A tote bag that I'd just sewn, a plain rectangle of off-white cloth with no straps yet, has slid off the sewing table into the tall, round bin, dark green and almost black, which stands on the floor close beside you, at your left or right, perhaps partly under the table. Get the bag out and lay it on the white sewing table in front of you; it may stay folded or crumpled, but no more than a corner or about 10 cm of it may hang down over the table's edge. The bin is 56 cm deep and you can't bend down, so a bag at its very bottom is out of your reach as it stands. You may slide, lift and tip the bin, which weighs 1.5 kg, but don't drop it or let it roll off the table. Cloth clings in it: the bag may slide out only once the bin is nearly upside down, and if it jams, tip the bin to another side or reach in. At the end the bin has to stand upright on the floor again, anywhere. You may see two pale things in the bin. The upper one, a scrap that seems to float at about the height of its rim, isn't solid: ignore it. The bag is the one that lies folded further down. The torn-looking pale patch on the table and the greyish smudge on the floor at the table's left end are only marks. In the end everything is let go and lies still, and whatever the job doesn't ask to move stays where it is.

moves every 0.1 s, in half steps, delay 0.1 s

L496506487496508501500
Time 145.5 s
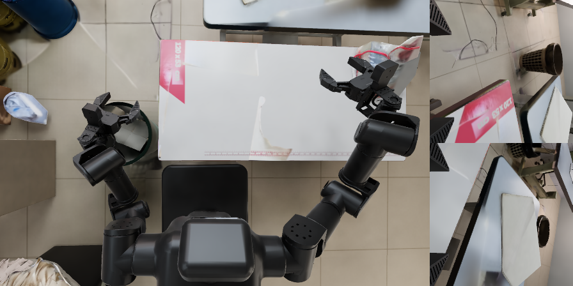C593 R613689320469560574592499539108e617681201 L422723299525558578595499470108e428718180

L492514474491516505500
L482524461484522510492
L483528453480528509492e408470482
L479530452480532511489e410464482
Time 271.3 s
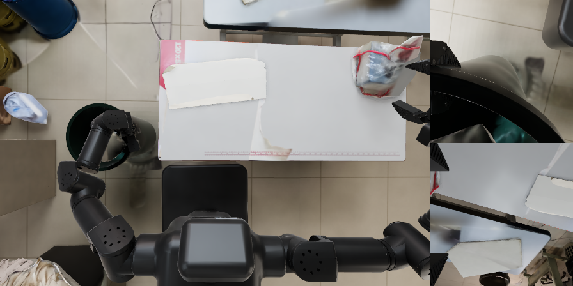C593 R636647292480578560476437574108e635635179 L404802264486599497404485478022e397692213

L470502485496502512490
L470500485496504512490
L470500485496504512490
L478500488496502510478
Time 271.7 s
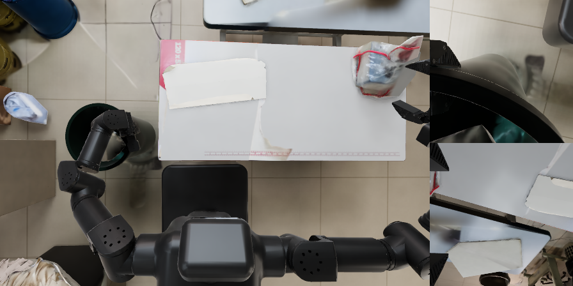C593 R636647292480578560476437574108e635635179 L402802264483599496404483479023e398692213

L491502493499500504478
L495502495500500502478
L497502495
L496500497
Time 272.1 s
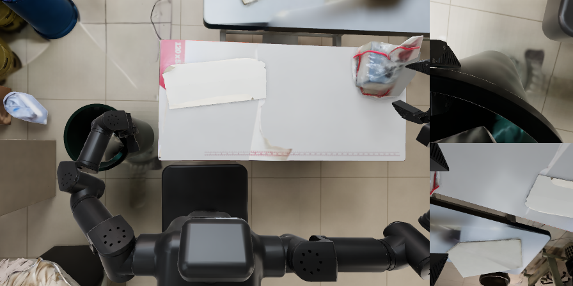C593 R636647292480578560476437574108e635635179 L400802263481598496404480479024e398692213

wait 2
L498516500499500504490
L500530500
L504538501499500504490
L509536505500500502490
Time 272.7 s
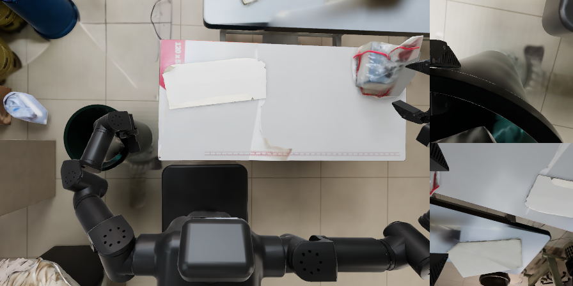C593 R636647292480578560476437574108e635635179 L399807262478597495405478480024e400693214

L509532507
L505528505499500504490
L501516504
L505512505
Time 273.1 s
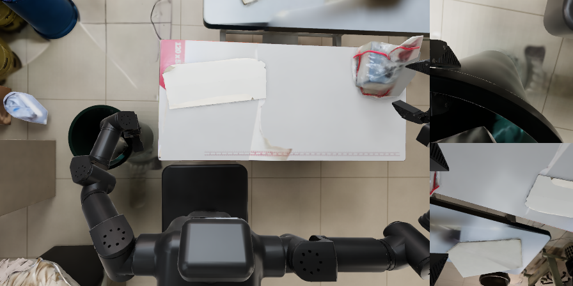C593 R636647292480578560476437574108e635635179 L401813262477597495405476480024e406696217

L507512507
L509510507
L507508505
L505508507
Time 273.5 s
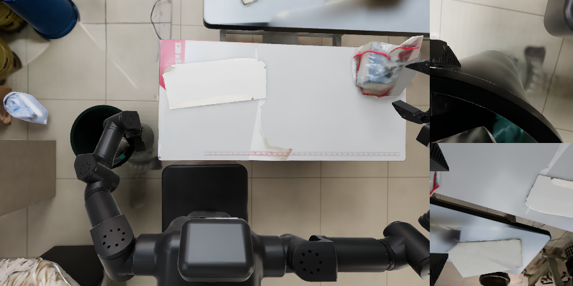C593 R636647292480578560476437574108e635635179 L402815263477597495405476480024e409696219

L505508507
L507508505
L509508505
L509508505
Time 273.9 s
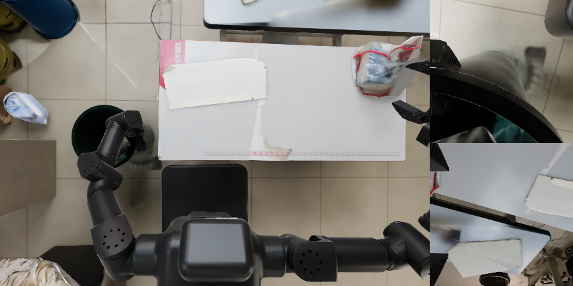C593 R636647292480578560476437574108e635635179 L403817263476597495405475480024e411697220

L506506503
L502504500
hold
hold
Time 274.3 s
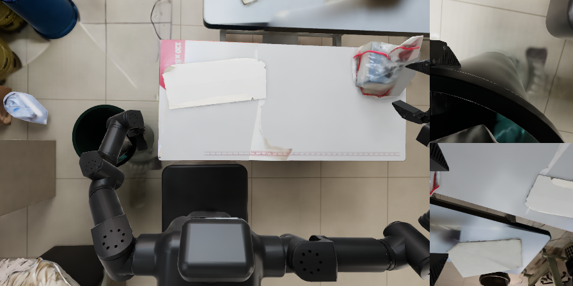C593 R636647292480578560476437574108e635635179 L404818264476597495405475480023e413697221

hold
L502502500500500498540
L502500500500500498540
L505502497500498498539
L510504498501498496520
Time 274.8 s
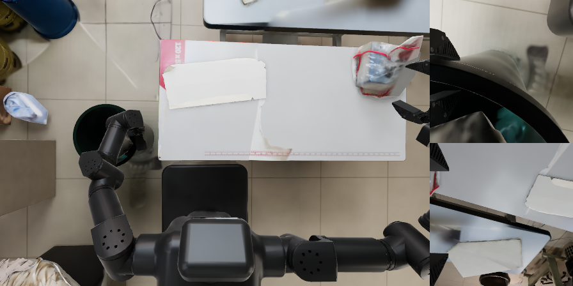C593 R636647292480578560476437574108e635635179 L402817264475597495405474480052e413697221

L515504496499500496507
L509502497
L504500499
hold
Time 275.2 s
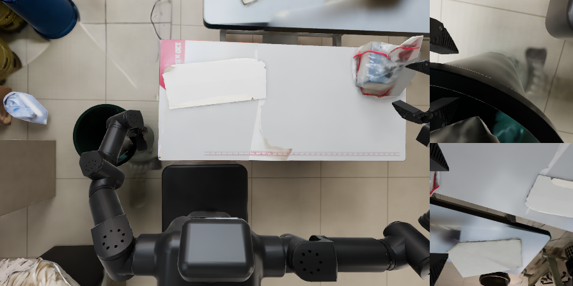C593 R636647292480578560476437574108e635635179 L404818264476597495405476480065e413697221

hold
L506478501
L512456504500500498500
L516442504
L520436503503502494500
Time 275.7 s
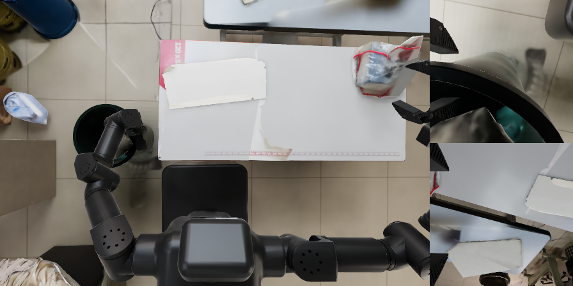C593 R636647292480578560476437574108e635635179 L405812264476597494405476479065e408696218

L520434503503502492500
L516432502501502494500
L514426502501500492500
L510422504504500490500
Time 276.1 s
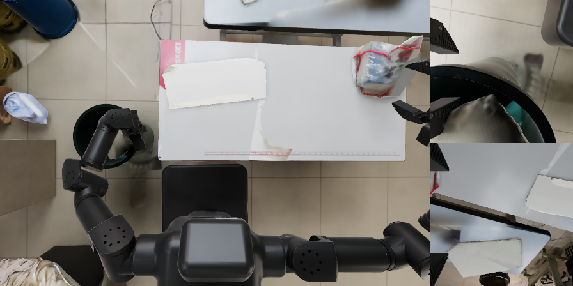C593 R636647292480578560476437574108e635635179 L408797265481598495404480479065e398692213

L500420502504502488500
L500420500504502484500
L494432501504500486500
L494446499504500490500
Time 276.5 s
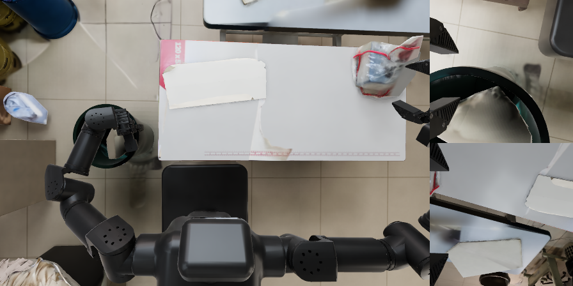C593 R636647292480578560476437574108e635635179 L409781265490600498403490479065e390687209

L498472498
L498492498
L503502496
L503502496
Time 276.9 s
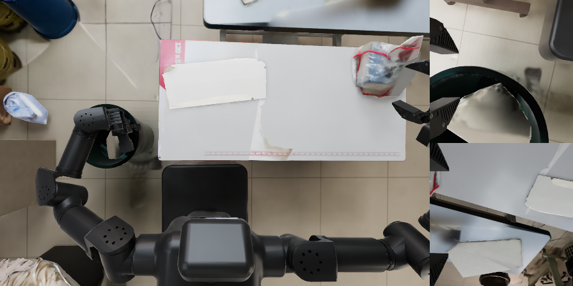C593 R636647292480578560476437574108e635635179 L408776266493600499403493478065e386684207

hold
hold
hold
hold
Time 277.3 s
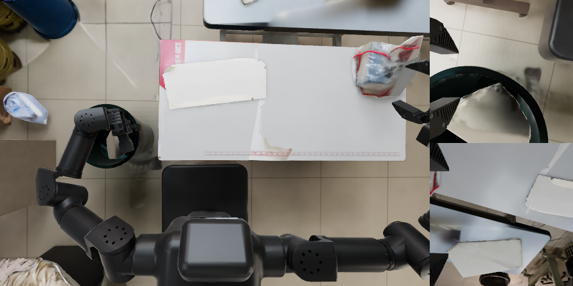C593 R636647292480578560476437574108e635635179 L408776265493600499403493479065e386684207

hold
hold
hold
hold
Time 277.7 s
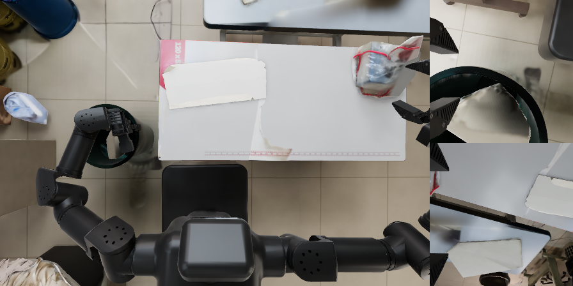C593 R636647292480578560476437574108e635635179 L408776265493600499403493479065e386684207

hold
hold
hold
hold
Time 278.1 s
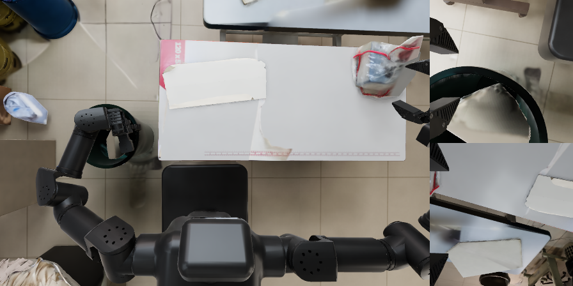C593 R636647292480578560476437574108e635635179 L408776265493600499403493479065e386684207

done
